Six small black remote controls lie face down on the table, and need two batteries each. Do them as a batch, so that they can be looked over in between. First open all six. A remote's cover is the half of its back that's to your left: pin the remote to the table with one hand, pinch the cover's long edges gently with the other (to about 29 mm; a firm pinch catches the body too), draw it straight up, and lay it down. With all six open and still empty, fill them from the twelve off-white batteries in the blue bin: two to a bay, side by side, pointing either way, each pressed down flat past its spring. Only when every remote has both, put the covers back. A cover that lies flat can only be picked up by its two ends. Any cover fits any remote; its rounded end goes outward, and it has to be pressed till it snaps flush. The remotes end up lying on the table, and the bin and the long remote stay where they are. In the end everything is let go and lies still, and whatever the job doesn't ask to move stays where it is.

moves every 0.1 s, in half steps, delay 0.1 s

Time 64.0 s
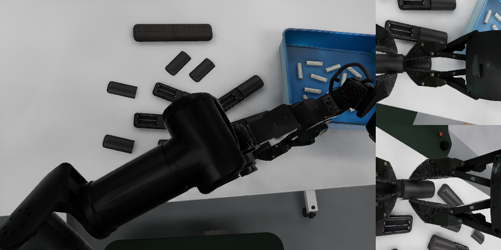C569 R567712308444578473454498589014e656633264 L562707305541589521545500411030e475648253

R517518497
R517518497
R517520495
R517520497
R517518497 L500498528500496500500
R517518497 L497498558500492500500
R517518497 L494498604502486498500
R517518497 L490500632502482498500
R508506499 L487500648502478498500
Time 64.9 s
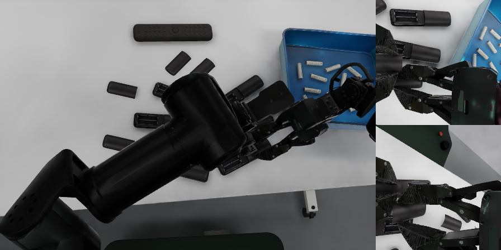C569 R567712308444578473454498589014e656632264 L561707319541588524551500414030e478645258

R498494500 L491496648502478498500e542448565
R503476505497508495500 L490498644502480500500e551442565
R507458509498514498500 L485496649504480501500
R532442531499536494507 L489516620502480500500
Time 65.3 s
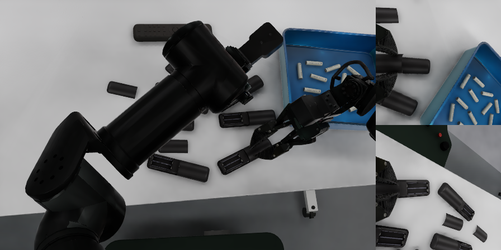C569 R568708308445579474459501591014e658630263 L559707353538587532564500424030e488635270

R549436550498554488507 L492540590500480500500
R558436556498562486505 L497552542500486500500
R554438555498562488500 L498550510500492500500
R558454556498562488500 L501534494498498500514
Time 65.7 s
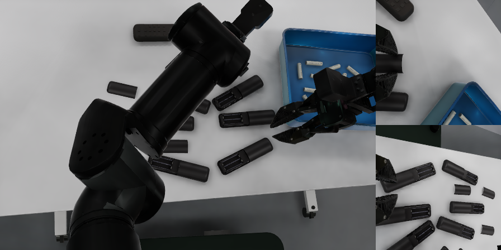C569 R577698318446584493496506600019e665625261 L558713365536586537571501430030e498631274

R560470558498562486500 L497522491498498502514
R562494556496562485500 L499510496500500502511
R556508557496562487500 L500506498500500500505e497492506
R557532551496562489500 Le495488507
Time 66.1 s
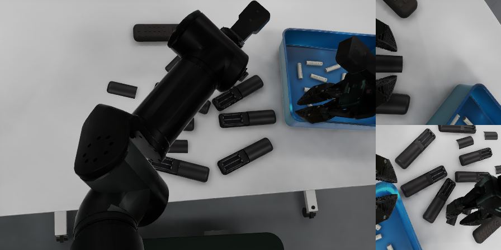C569 R590694331457589514542505591019e664626261 L559716364536586537572500431042e499632274

R555546551496562489500 L488502502
R552560545494560489500 L492502501
R544562541493558491500 L500502498
R529548525495546493500 L503502496
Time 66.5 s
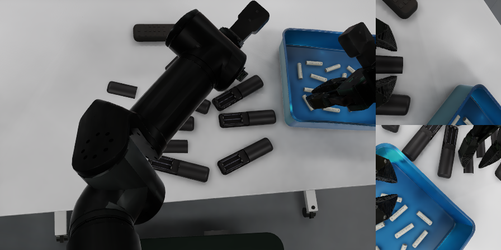C569 R602703342476593528576501565019e653637262 L558716364535586537572501431043e498631274

R521532511497534495500
R507514505498516498500
R502508498
hold
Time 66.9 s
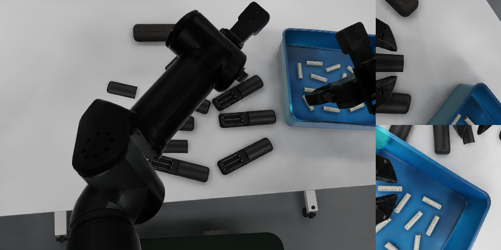C569 R605709345484594530587499549019e648640263 L558717364535586537572500431043e498631274

hold
hold
R503518496
R505534495500504500500
R507536491
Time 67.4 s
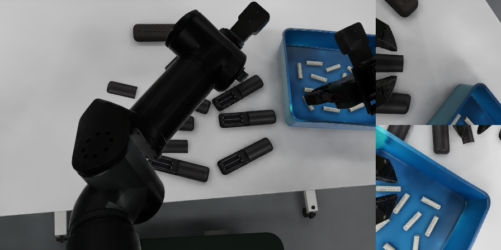C569 R605712345484594531588499548019e648640263 L558716364535586537572500431043e498631274

R505526495e516490500
R498514498e519482505
R510510500
R506504501500500498486
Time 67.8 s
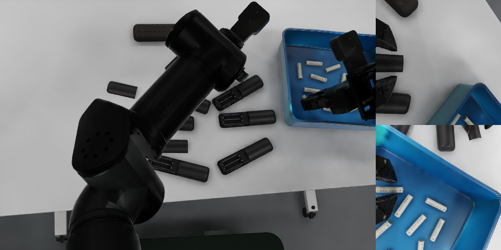C569 R605715344484594530588500547019e650639262 L558716364535586537572500431043e498631274

R504502501500500500486
R504500501500500500490e512486504
R504500501e512488504
R508500501
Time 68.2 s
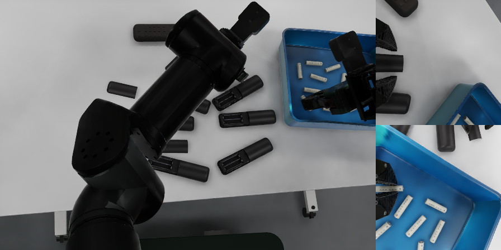C569 R605716344484594530588500547010e651638262 L558716364535586537572500431043e498631274

R506500501
R498502498
hold
hold
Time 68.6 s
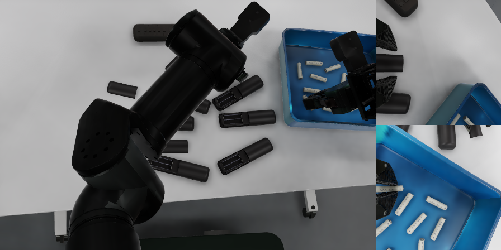C569 R605716344485594530588499547010e651638263 L558716364535586537572500431043e498631274

hold
hold
hold
R502472500 L499474496
R502442500 L497446491
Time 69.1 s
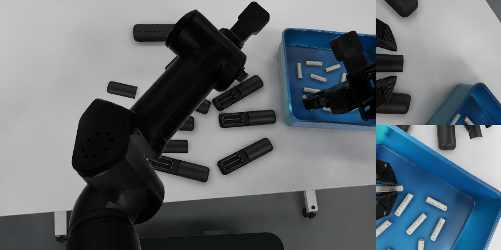C569 R605715343485594529588500547010e651637263 L558716364535586537572500431043e496631274

R491396503 L484446449505506495500
R482370499e515452531 L471462402507514491500
R452404482505470507490 L452496365506516489460
R445450463505444507490 L453504361508516489460
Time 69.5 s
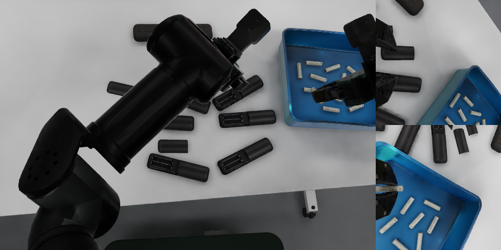C569 R601695341480594528584502554009e655631266 L554706348543582538567500425035e477636264

R426482442505432507504e552430502 L453508359506514489466
R419494433505430507500e544430505 L455508359506514489485
R422506427503430505500 L453506359507516491500
R420510431505432507500 L452508355505516491500
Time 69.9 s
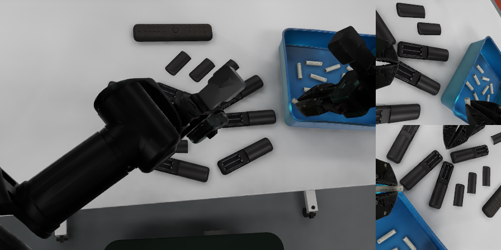C569 R587693330464591518555505584009e662620267 L547705324553576538559500419000e456639246

R419520433505432507500 L455508359505516491500
R422530431503432507500 L455512363505514493500
R422536431501432508500 L464512391501512494500e446456417
R420538431501432508500 L473514417499508496500e467466440
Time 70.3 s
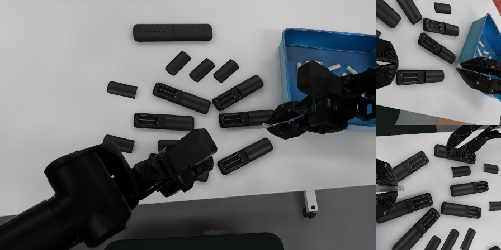C569 R568698315452588497502504600009e661617270 L539705297563569536549500413000e438631225

R427544438503436509500 L486506459
R426546440503438509500 L491508480
R454544458501454506500
R475536478499468504500
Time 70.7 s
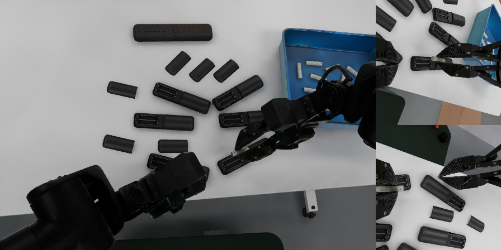C569 R556705304452585480464501593009e654620274 L537706292564569535548500412000e435627220

R495522493500484500500
R495508495
R496500497
Re501508496
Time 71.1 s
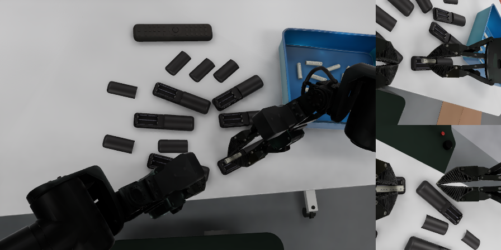C569 R554709303454585476455501589009e651621275 L537706292564569535548500412000e435627220

Re501508496
R496500497
R496500497
hold
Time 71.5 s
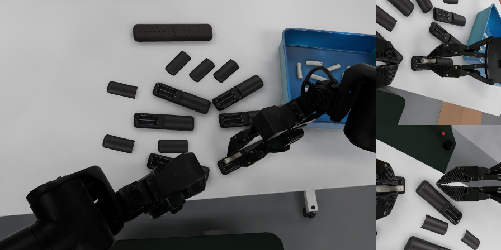C569 R554709303454585475454501589009e651622275 L537706292564569535548500412000e435627220

hold
hold
hold
R500510500
